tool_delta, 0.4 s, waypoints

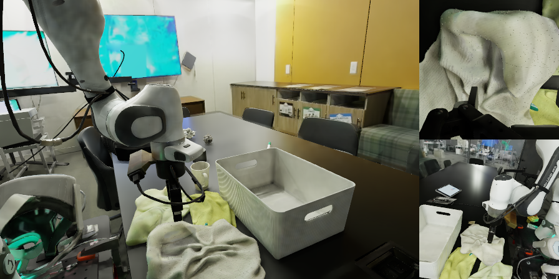R -118 381 555, -1 100 0, -26 0 97, 88. Camera 517, -2 30 95, 100 6 0

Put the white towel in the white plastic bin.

R497514512500499501500
